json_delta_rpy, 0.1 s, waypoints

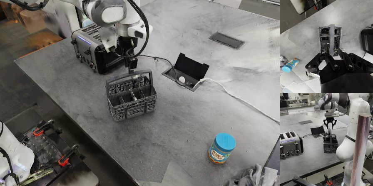R 529 -155 247, -1 0 -100, 48 88 -1, 45. Camera 67 -619 765, 52 46 -72, 66 -75 0

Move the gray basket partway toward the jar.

{"arm": {"position": {"x": 3.6, "y": -2.4, "z": -17.5}, "rotation": {"roll": 0.0, "pitch": 0.1, "yaw": 0.2}}}
